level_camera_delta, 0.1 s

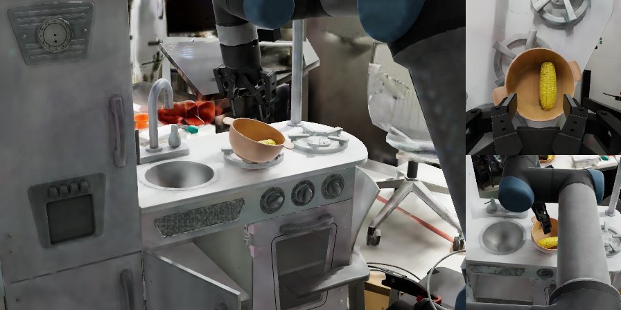R 34 441 1394, 15 98 15, 81 -4 -59, 57. Camera 835, 0 36 93, 100 0 0

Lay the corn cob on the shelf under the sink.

R513515503494500507486
